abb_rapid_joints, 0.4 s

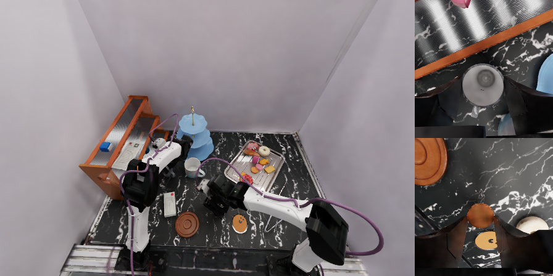R joints 56 97 66 -34 -4 -5, 199 1 70, 18 38 -91, 88 -47 -2, 42. L joints -18 119 94 -63 -49 -81, 410 286 88, 25 72 -65, 92 -39 -9, 68. Camera -77 50 847, 68 1 -74, 4 -100 2
T_ROB_R: MoveAbsJ [56.0,97.2,65.9,-33.9,-3.9,-5.1], vmax, fine, tool0;
T_ROB_R: g_MoveTo 42.3;
T_ROB_L: MoveAbsJ [-17.5,118.9,93.6,-62.9,-49.4,-81.0], vmax, fine, tool0;
T_ROB_L: g_MoveTo 68.1;

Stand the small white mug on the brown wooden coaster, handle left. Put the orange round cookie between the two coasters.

T_ROB_R: MoveAbsJ [60.7,97.2,58.4,-22.3,-0.6,0.1], vmax, fine, tool0;
T_ROB_R: g_MoveTo 0.0;
T_ROB_L: MoveAbsJ [-17.4,118.8,93.1,-62.5,-48.4,-80.9], vmax, fine, tool0;
T_ROB_L: g_MoveTo 27.3;
